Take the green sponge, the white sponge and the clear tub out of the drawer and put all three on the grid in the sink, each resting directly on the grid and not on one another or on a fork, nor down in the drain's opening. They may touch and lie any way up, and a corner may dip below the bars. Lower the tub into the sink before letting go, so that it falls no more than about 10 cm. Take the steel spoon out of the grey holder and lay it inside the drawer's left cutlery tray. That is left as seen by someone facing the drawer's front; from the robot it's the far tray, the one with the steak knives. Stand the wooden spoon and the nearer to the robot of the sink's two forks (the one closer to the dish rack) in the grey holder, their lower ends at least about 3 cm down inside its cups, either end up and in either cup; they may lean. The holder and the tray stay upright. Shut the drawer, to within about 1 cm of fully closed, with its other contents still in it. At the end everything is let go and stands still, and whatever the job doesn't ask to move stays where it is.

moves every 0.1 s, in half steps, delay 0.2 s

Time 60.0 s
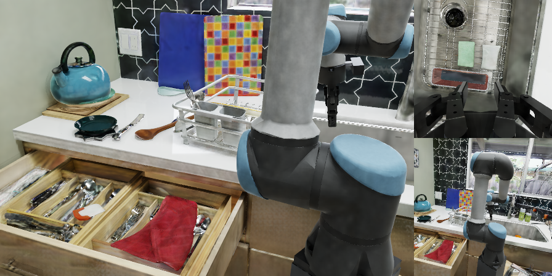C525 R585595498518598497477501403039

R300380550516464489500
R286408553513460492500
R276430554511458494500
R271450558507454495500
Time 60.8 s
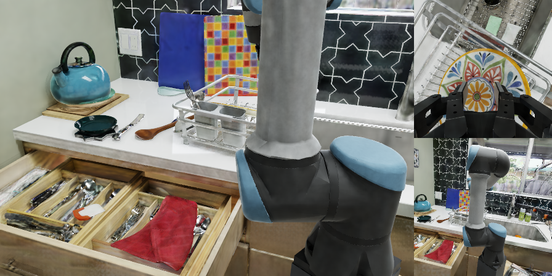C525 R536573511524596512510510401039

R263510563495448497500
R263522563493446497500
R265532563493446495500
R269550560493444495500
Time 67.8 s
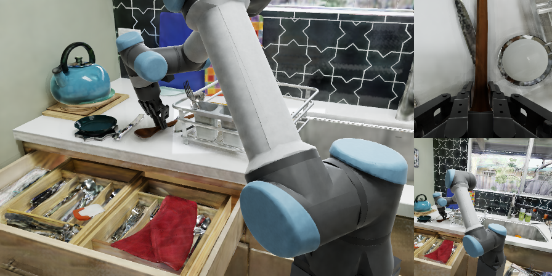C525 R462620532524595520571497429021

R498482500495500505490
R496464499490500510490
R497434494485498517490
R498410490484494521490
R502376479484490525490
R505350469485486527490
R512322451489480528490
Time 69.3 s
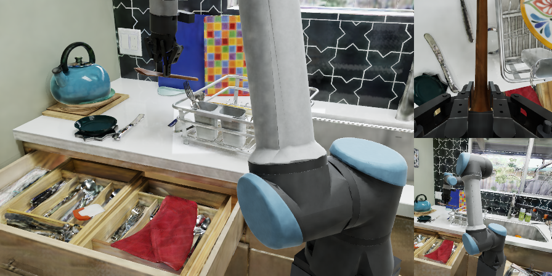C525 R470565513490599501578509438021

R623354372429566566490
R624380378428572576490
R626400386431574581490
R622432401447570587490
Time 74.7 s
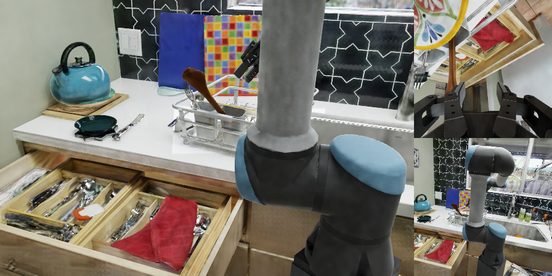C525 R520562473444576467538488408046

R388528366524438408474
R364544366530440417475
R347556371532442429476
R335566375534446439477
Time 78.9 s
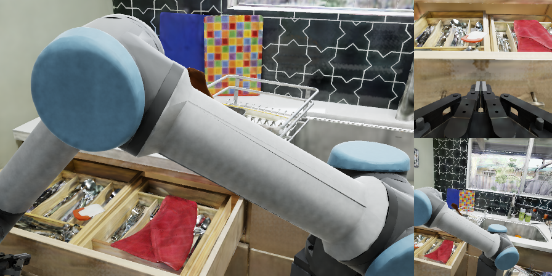C525 R400645408530554579594500465001

R511496528
R512494534
R515494540
R519494551
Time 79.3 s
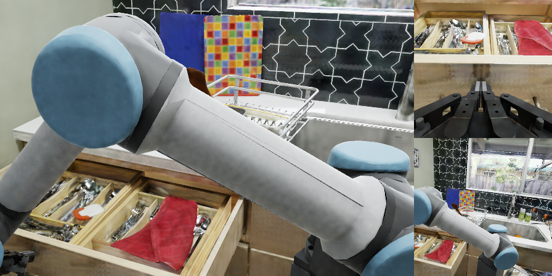C525 R401646411530554579594500465001

R523494561
R530492576
R534492587
R538492601
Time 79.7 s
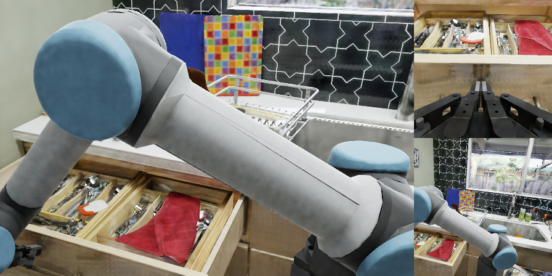C525 R404646418530554579594500465001

R543492612
R546492620
R549492625
R550492629
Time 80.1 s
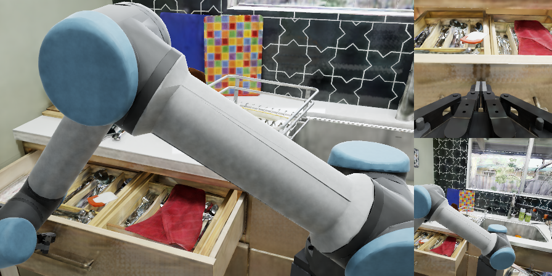C525 R408646430530554579594500465001

R550492631
R550492631
R550492633
R552492633
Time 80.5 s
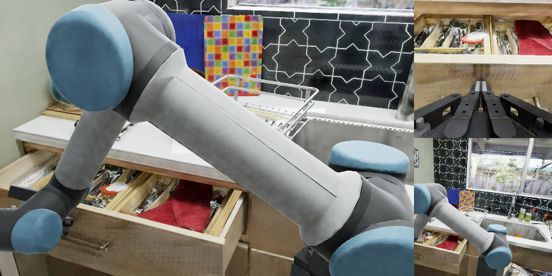C525 R414646445530554579594500465001

R552496633
R554498629
R553500625
R550500617
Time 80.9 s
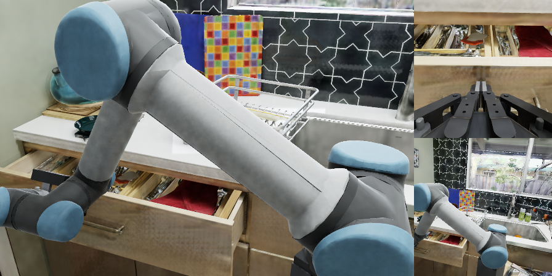C525 R419645462529554579594500465001

R546500612
R543502604
R542502596
R538502587
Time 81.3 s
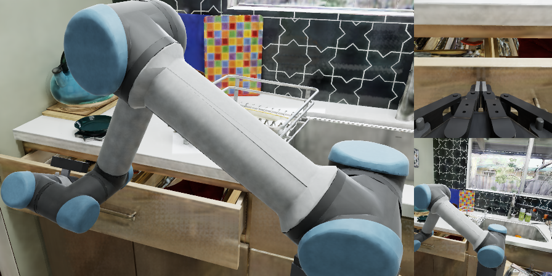C525 R425644476529554579594500465001

R535502579
R529502570
R525502562
R522502553
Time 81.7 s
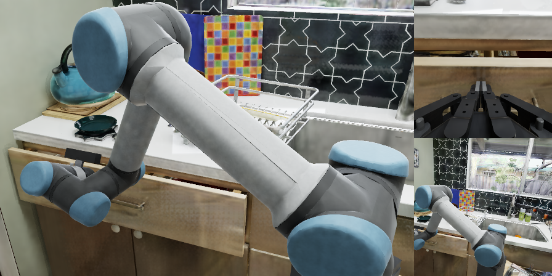C525 R429645486530554579594500465001

R519502547
R515500538
R512500530
R508500521
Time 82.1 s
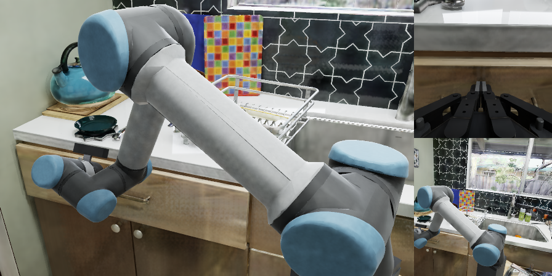C525 R432645493530554579594500465001

R504500511
R501502506
R500500500
hold
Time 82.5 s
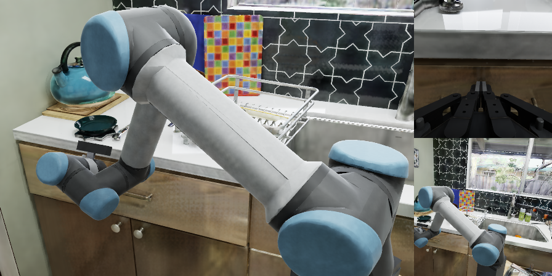C525 R433645495530554579594500465001

R500500498
R501498496
R501498494
R501498494
R494490481500500500514
R490482465500500500505
R477454429496500501518
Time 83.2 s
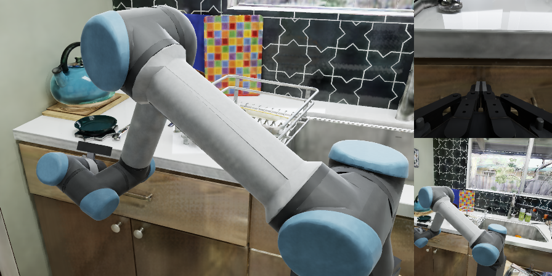C525 R433645494530554579594500465001

R465430397494500503518
R460398369485500507532
R459376353477500510538
R465356348468500512540
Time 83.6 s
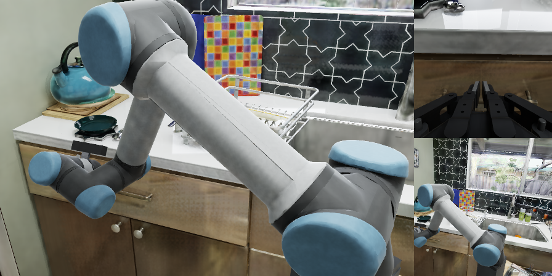C525 R430640486530556578594500465018

R468344347460500515540
R477350360458500516540
R481360373460500515535
R488388399468500512528
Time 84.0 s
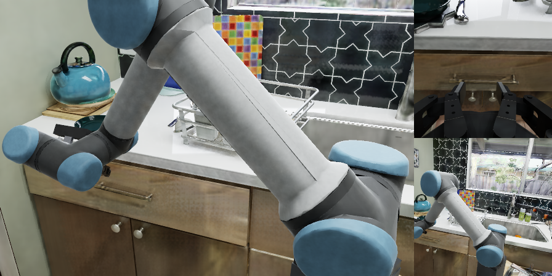C525 R425623469526567569594500465057

R492414422475500509526
R497442448485500507513
R498464466491500504505
R498478480
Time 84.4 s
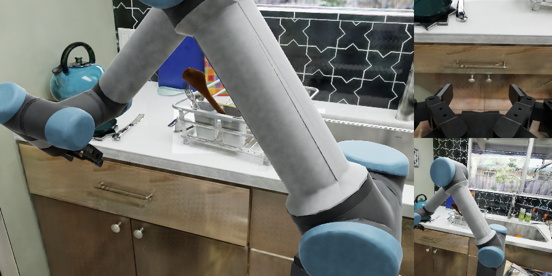C525 R423611458523577560594499465084

R500488488
R499492492
R499494494
R499494496
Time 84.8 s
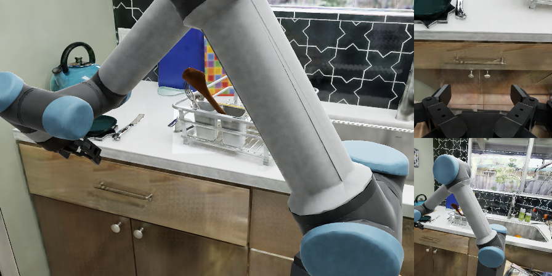C525 R423609456523578558594499465085

R500496498
hold
hold
hold
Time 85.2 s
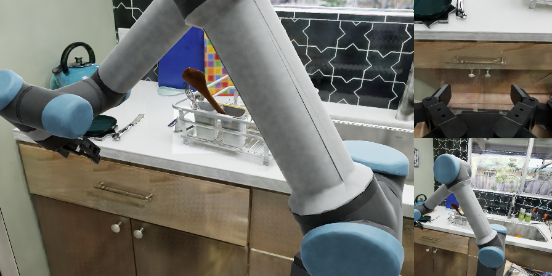C525 R423608455522578558594500465085

hold
hold
hold
hold
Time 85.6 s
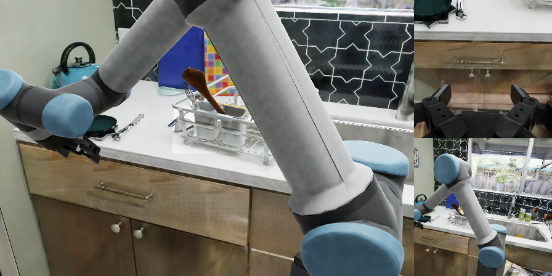C525 R423608455522578558594500465085

hold
hold
hold
hold
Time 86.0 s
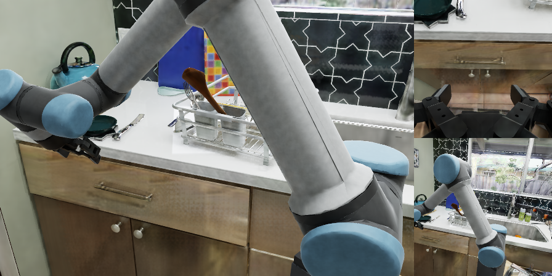C525 R423608455522578558594500465085

hold
hold
hold
hold
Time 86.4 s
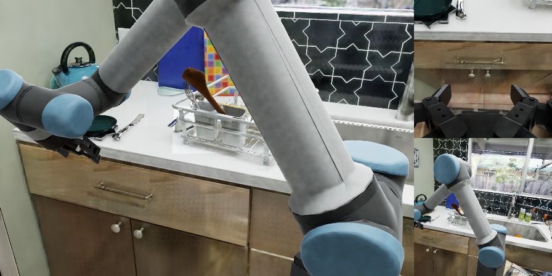C525 R423608455522578558594500465085

done
